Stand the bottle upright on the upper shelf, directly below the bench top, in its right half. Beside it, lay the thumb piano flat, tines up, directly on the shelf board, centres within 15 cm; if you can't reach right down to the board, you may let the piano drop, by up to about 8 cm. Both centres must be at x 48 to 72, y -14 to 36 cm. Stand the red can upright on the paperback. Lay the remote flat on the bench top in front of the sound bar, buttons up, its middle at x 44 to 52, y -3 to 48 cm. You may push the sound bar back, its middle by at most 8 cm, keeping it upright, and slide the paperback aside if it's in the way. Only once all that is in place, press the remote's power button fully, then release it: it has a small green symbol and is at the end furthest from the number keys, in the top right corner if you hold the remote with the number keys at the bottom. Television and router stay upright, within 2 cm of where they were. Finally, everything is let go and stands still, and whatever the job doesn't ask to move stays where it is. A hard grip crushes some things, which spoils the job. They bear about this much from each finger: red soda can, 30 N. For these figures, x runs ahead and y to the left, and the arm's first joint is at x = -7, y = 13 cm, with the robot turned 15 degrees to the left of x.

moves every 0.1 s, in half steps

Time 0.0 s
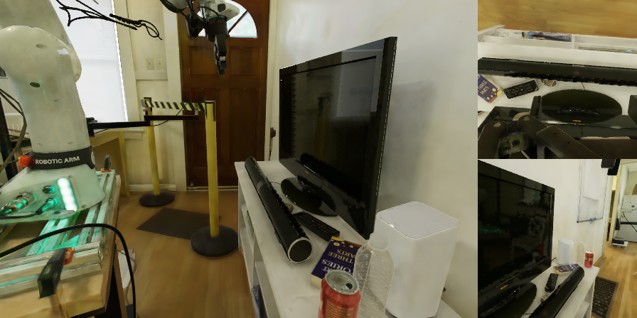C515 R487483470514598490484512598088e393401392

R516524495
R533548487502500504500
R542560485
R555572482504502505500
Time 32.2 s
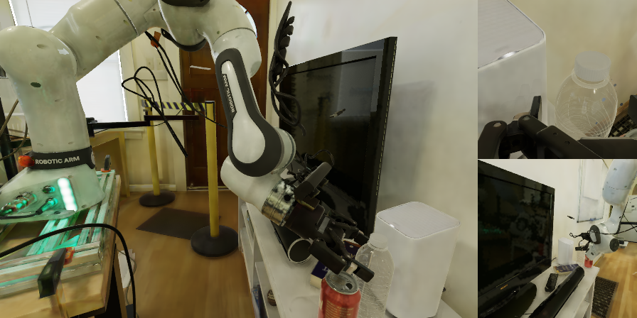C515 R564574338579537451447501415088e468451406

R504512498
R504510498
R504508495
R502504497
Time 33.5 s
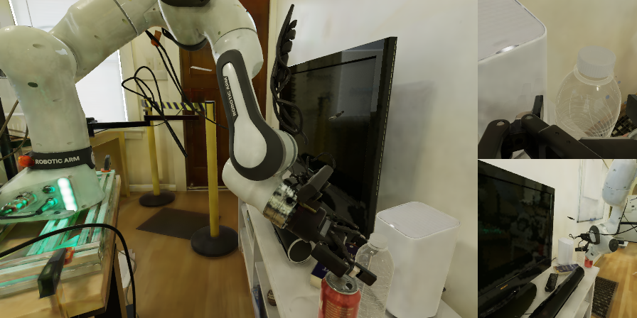C515 R565576338579538452448500415079e469452404

R500498500500500500460
R498498499501500498460
R498498499501500498460
R498498499501500498460
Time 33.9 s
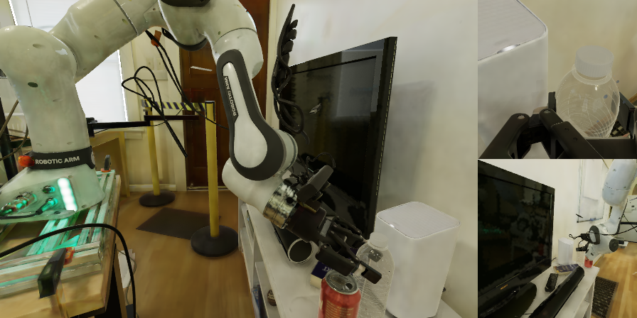C515 R565576338579538452448499414060e469452404

R498498499501500498460
R498498499501500498460
hold
hold
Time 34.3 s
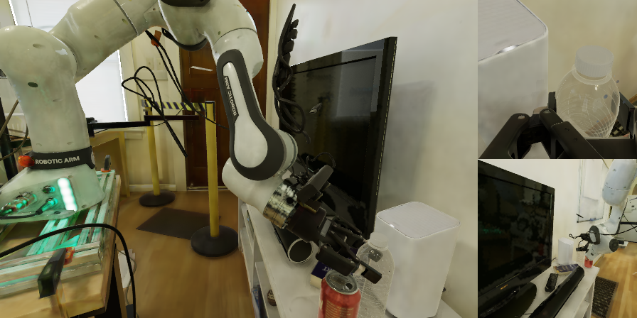C515 R565576338579538452448500414060e469451404

hold
R498498499
R501466498
R503436500
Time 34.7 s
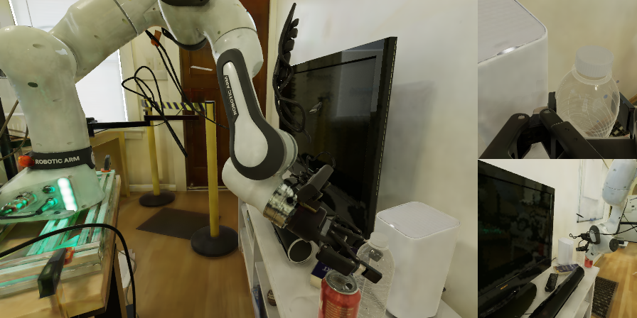C515 R565575338579538452448500414060e468450404

R494414534
R482404569
R460422591
R441440596
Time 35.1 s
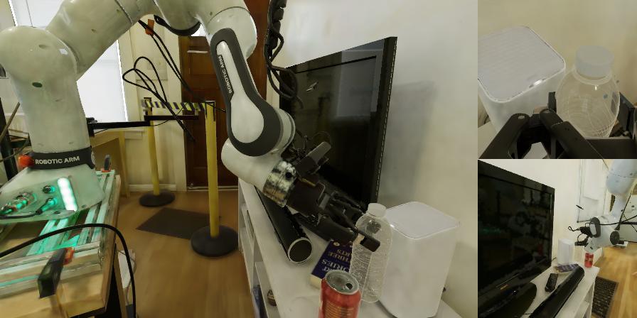C515 R565563346581537454449502414060e463441407

R428456586
R440468555495502504490
R431474533494502501490
R421476514493500499490
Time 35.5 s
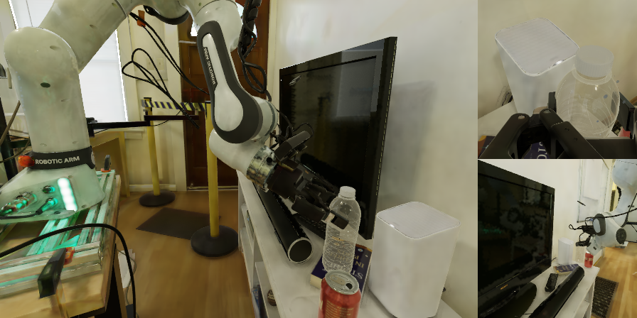C515 R556561356580539455450502413060e456434411

R407478509493500499490
R424478510
R422476513
R421476514497498498490
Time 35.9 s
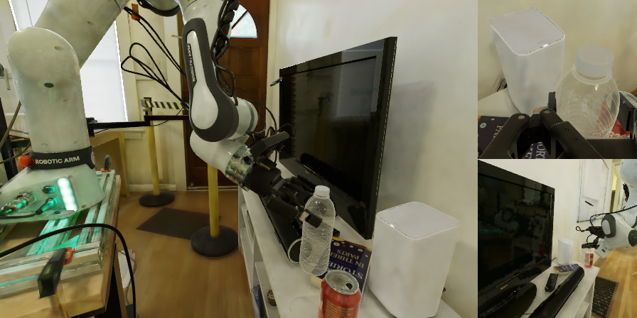C515 R544561357580539454450500413060e452429412

R409476513498496496490e456452489
R429476510e461458488
R426476511498496496490
R423476514498496496490
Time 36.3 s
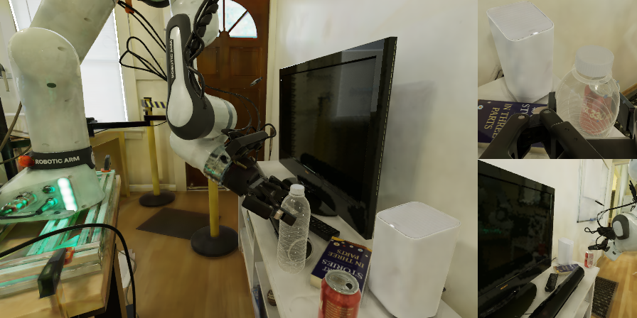C515 R531561358580539455452499412060e448425411

R414478519498494496490
R431480517499496494490
R432488523499494494490
R431496527499494494490
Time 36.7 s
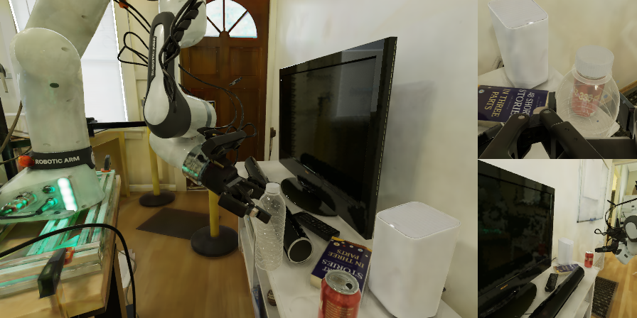C515 R519561360581539457454500411060e444422411

R424506532498492496490
R444502527498494496490
R460518535498494496490
R473532542498494496490
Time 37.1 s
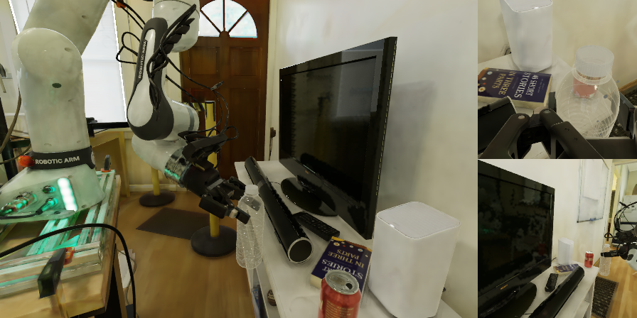C515 R510564366583540461458500409060e443422414

R475550549496494495490
R483544535495496494490
R490556535494496495490
R499566537494496495490
